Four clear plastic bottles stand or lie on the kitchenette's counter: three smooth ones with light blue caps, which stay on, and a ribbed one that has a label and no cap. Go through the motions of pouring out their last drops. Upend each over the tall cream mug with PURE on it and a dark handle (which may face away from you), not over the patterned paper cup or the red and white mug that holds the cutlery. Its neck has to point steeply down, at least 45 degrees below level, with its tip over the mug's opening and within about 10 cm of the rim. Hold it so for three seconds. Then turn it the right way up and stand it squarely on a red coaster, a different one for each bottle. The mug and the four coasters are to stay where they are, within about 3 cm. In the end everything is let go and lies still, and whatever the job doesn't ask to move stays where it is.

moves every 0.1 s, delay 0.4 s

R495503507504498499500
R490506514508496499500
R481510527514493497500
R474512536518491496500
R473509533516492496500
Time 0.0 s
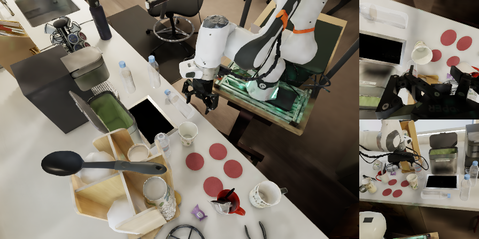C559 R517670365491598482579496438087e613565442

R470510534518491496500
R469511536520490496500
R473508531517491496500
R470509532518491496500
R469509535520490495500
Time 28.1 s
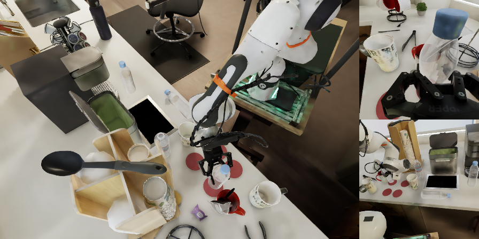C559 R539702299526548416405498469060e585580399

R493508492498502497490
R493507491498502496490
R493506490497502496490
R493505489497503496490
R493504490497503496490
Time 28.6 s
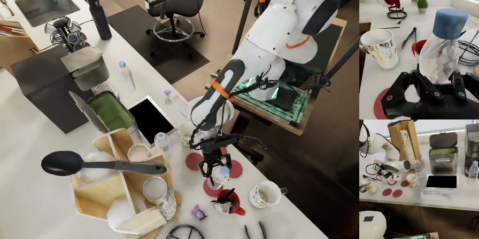C559 R539705299526549417405497468060e584582397

R493504491497503496490
R493504491497503496490
R493504491498503496490
R494504491498503496490
R494504491498503496490
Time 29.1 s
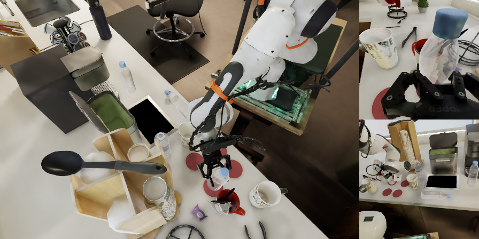C559 R539706298527549417405497468060e583583396

R494504493498502497490
R495504495
R495505497
R496505498
R496505498
R496505499
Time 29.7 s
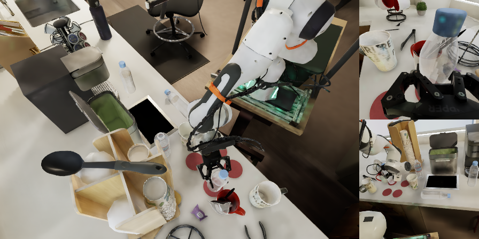C559 R539706297527546415405499469060e582584395

R496505499
R496505499501501500528
R496505499501501500528
R496505499501501500528
R497505501502501500521
R500505503502501499512
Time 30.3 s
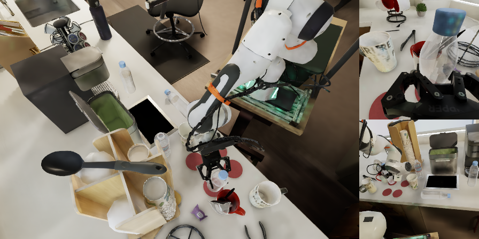C559 R539706296527545415405499469060e582585395

R501504503
R501502503
R500500503
R500500502
R500499502
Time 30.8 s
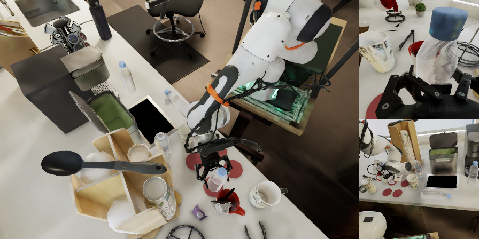C559 R538707296527545415405499470088e581585394

R501499502
R501499502
R502498501
R499494509
R497490517
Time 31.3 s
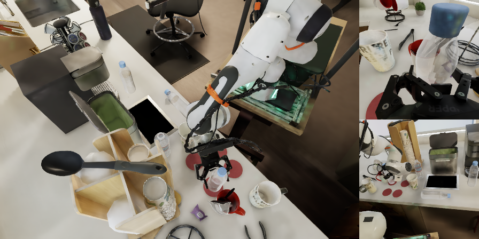C559 R537708296526546415404500471088e581585394

R494483529
R492477540
R496478535
R498476537
R500476539498498499500
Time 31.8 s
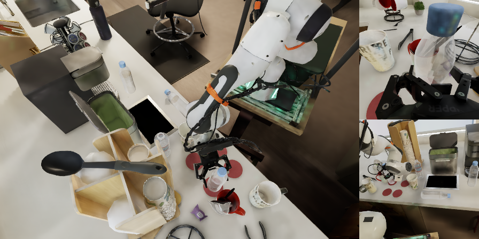C559 R536707298525546415404500472088e581584396

R499476543498498498500
R492477545497501498500
R486478545496505498500
R483480544495507499500
R489484533495505499500
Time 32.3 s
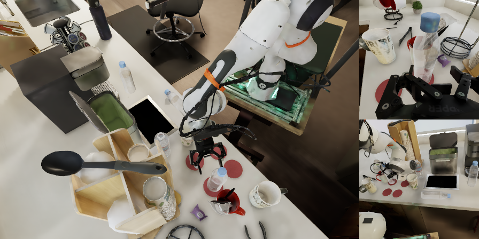C559 R531701311523548415404499473088e583579403

R489484532495504500500
R488485533494505501500
R484485537494506501500
R488486530494504502500
R487486532494505502500
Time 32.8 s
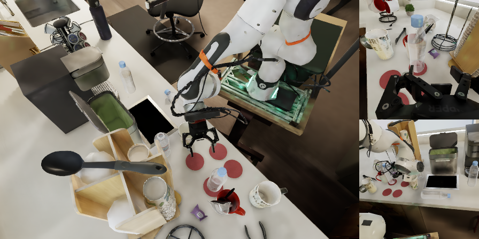C559 R522697326515546412401500483088e584576411

R485487533494506502500
R482487536493507503500
R486488529493506503500
R485489530493506503500
R483489532494507503500
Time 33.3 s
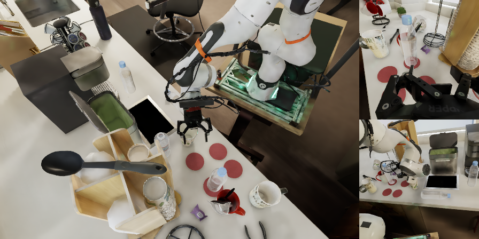C559 R515695338507544410400501492088e584574415

R479489536494508504500
R484489528494506504500
R484490529494507504500
R482491531494507504500
R479492535493508504500
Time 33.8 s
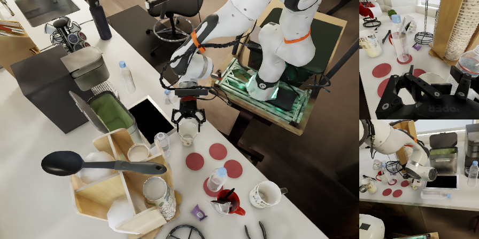C559 R508694350498541409400501502088e583574419

R484493528494506504500
R482495530494507504500
R480499532495508504500
R477501536495509504500
R482501528495506504500
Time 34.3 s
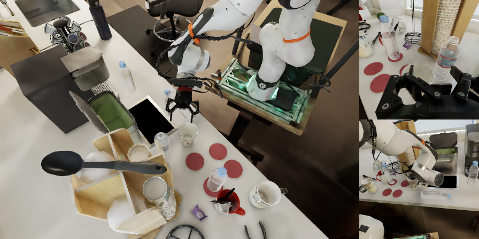C559 R499692363486537408401500515088e581574422

R481503530495506504500
R479504531496507505500
R474505536496509505500
R479504528496506505500
R477504530496506505500
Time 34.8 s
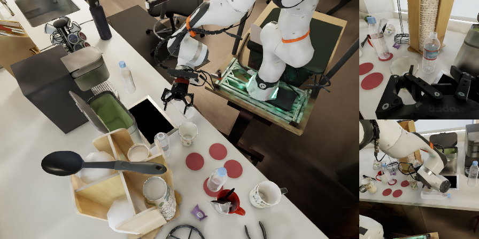C559 R492692375475534409404500526088e579574425

R475505532497507505500
R471505537497509505500
R477504529497506505500
R476504530497506505500
R475505532497507506500
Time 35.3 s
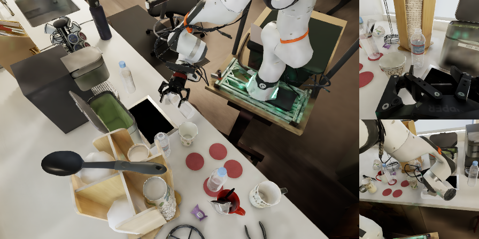C559 R485694388464531412407500538088e576576427

R471506537497509506500
R477506529498506505500
R477506531498506505500
R475506533498507506500
R472506538497509506500
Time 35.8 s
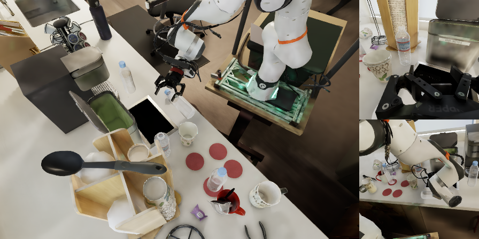C559 R477696400453528416413500549088e571579428

R478505530498506506500
R478506532498506506500
R475506534498507506500
R472506539498508506500
R478505531499506505500
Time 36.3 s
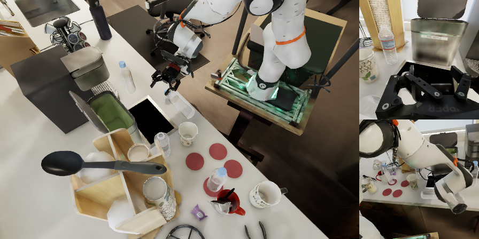C559 R469698413443525422419500559088e566582430

R477506532499506505500
R475506534498507505500
R472506538497509505500
R478505530498506505500
R477506530498506504500
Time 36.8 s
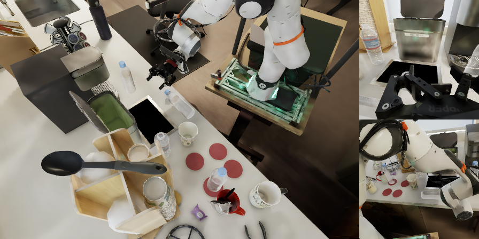C559 R462700425434522428427500568088e561586433

R474506532497507504500
R471506534497508504500
R476505527497506504500
R478505523497505504500
R479504520497504504500
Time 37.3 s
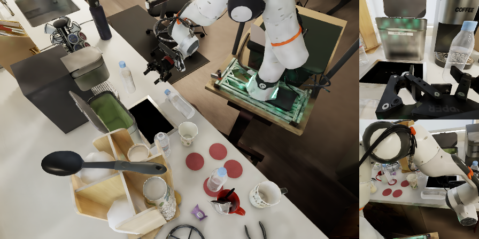C559 R456702437426520436434499575088e557590435

R480504518497504503500
R482503516497503503500
R484502513498503503500
R487501509498501503500
R488501506499501503500
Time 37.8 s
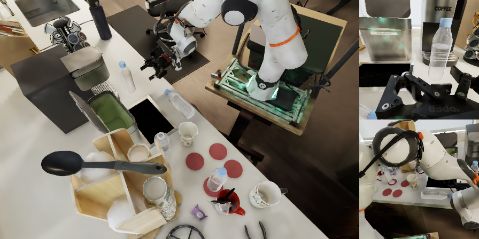C559 R449704447420517443442499581088e554595437

R487501505
R487501505
R486501506499501502500
R485502507
R488502506
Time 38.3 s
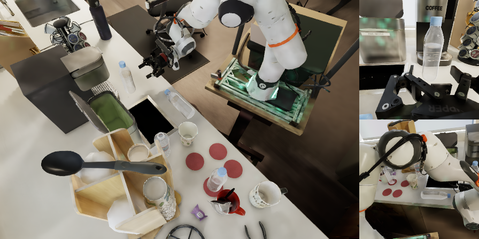C559 R446704450417515446445500584088e552597438

R490503504
R492503503
R493502502
R494502502
R494502503
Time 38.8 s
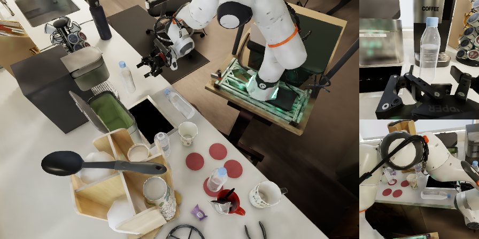C559 R443704452417514447446500584088e551598439

R495502503
R497501502
hold
hold
hold
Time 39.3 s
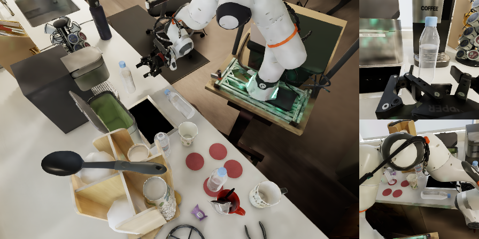C559 R442705452416514447446500584088e550599439

R501498499
hold
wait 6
R494501495
R486502490
R475504482
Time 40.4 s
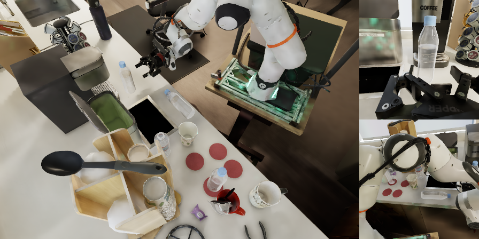C559 R441705452416513447446500584088e549600439

R465508476
R460512475
R459514475
R464514479
R469513483501501497500
R476512489501501497500
R482511493501501497500
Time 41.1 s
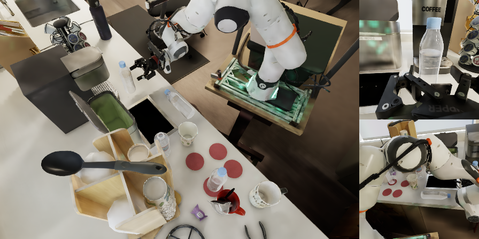C559 R431704445416510446446499584088e547603438

R488510497502501497500
R492508498502501497500
R494507498502501497500
R495507498501501497500
R495507498501501497460
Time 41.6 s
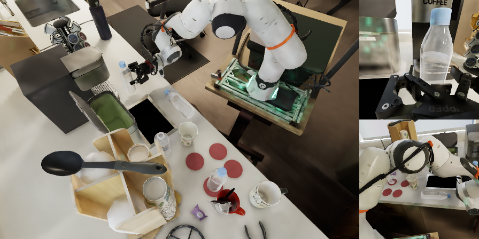C559 R424706440416510446446500584088e545607436

R495507498501501497460
R496506497501500498460
R497504498501500499460
R498502499501500499460
R500502501501500499460
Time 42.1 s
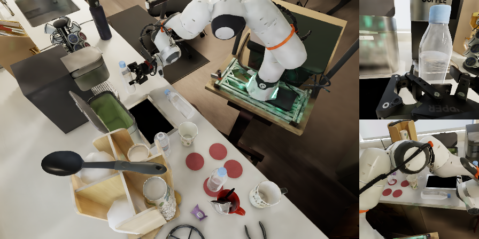C559 R423707441416511447447500585075e545608436

R500502501501500500460
R501502501501500500460
hold
hold
hold
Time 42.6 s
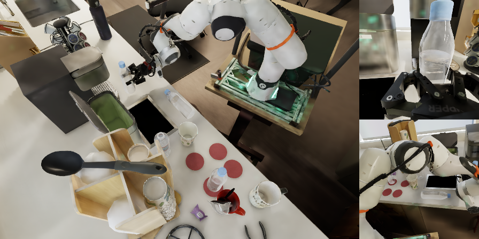C559 R422707440416512447447500585060e545608435

R501502501
R501495501
R502489500
R503476499
R505464497
R506455496500500502490
R508447494498499503490
R509453494498499503490
R510462494498498502490
R511471494497498501490
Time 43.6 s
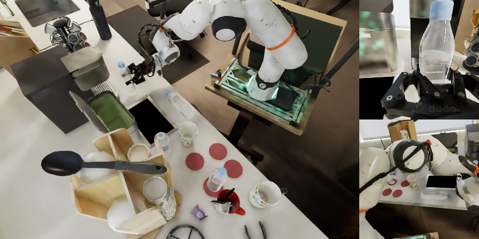C559 R421706440416514448447498585060e545607434

R510476494497498501490
R509477495497498501490
R508476494497498501490
R507476495497499502490
R505479496498499502490
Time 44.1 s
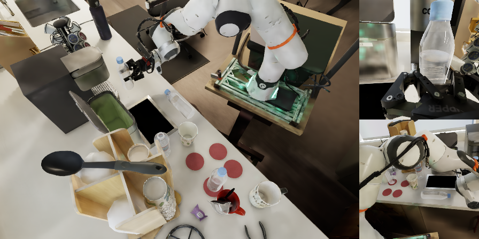C559 R422700440415514448448497585060e548602433

R503485497
R502493497
hold
R499503499
R498504501
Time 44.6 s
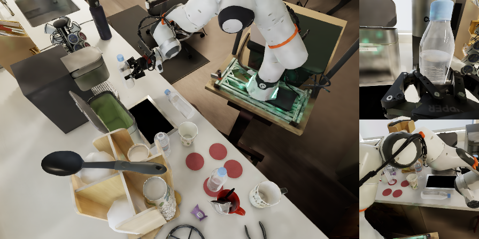C559 R424694439416513447447498585060e550599434

R497503502
R497502503
R497502503
R497502503
R497503502
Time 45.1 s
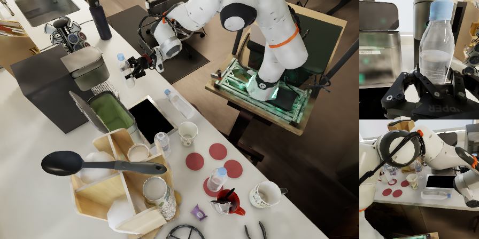C559 R424693438416512447446499584060e551598434

R497502501
R496502500
R496501500
R497500500
hold
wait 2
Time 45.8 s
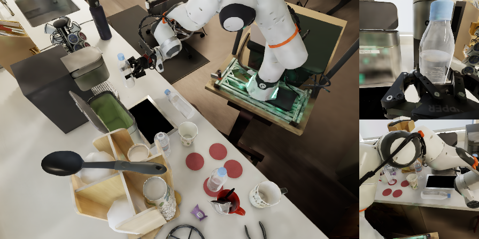C559 R424694439416512447446499584060e551598434

hold
R508495490501499504490
R516491481503498507490
R525486471504497510490
R533481467505497512490
R538476465505497513490
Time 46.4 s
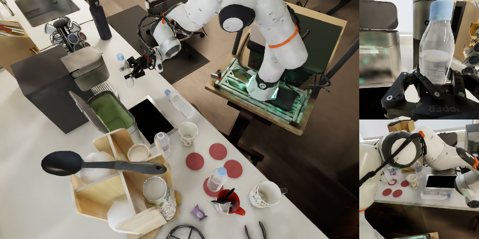C559 R423694438416511446446498584060e550598434

R532478474504499510490
R533477474504499509490
R534476472504499510490
R538475468504499512490
R532479474503500509490
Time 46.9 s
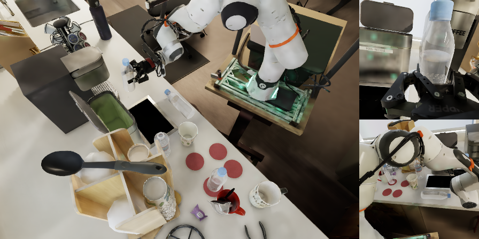C559 R430691427420503441441485579060e552596433

R534479473503500509490
R535478472504499510490
R538476468504499512490
R532480475503500509490
R533480474503500509490
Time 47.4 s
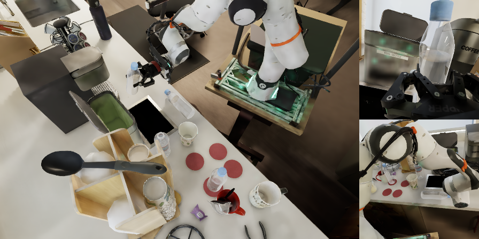C559 R439685417422496437440474576060e557591431

R535479472504499510490
R538478469504499512490
R532481476503500509490
R533482474503500509490
R535481473504499511490
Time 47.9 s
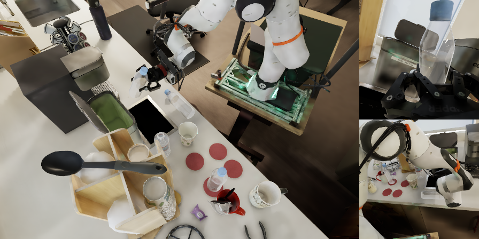C559 R448680406426490433441462571060e561587430

R538479469504499512490
R532483476503500509490
R533483474503500509490
R535482473504499510490
R538481469504499512490
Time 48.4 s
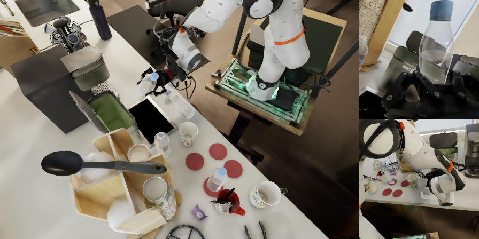C559 R458675395431483430444450566060e565584428

R532484476503500509490
R534484475503499510490
R535484474503499511490
R538483470504499512490
R533486476503500509490
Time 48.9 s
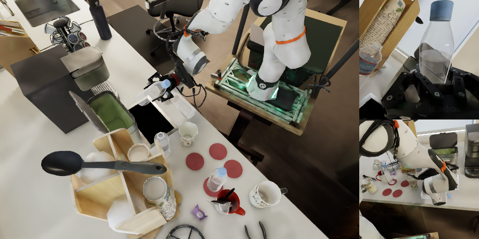C559 R467671384437478426449440562060e568581426

R534486474503499509490
R536484473503499511490
R539483470503499512490
R533486476503500509490
R534487476503500509490
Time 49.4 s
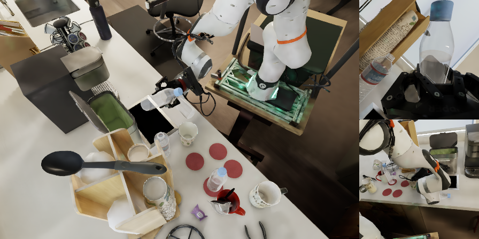C559 R476668374442473423455432557060e571580425

R535485475503500511490
R538484471503499512490
R532487477502500509490
R534487476503500510490
R535486476503500511490
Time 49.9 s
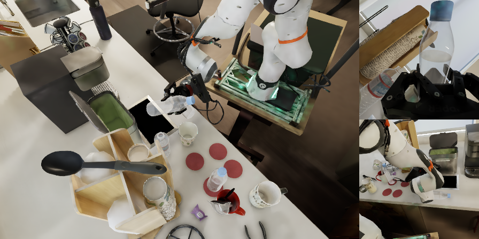C559 R487664362450469419464423553060e574578422

R539485473503499512490
R533487479502500509490
R534487478502500510490
R536487476503500511490
R540486473503500512490
